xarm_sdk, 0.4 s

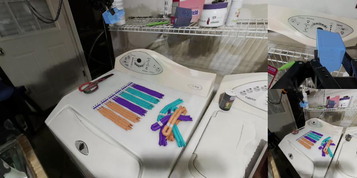R 658 79 394, 46 -12 -88, -11 97 -19, 44. Camera 194 -488 446, 59 58 -57, 66 -75 -8
arm.set_servo_cartesian([658.0, 79.5, 394.0, -167.7, 25.6, -168.0])
arm.set_gripper_position(429)

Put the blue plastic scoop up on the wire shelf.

arm.set_servo_cartesian([799.1, 76.4, 384.1, -169.1, 26.6, -168.4])
arm.set_gripper_position(45)
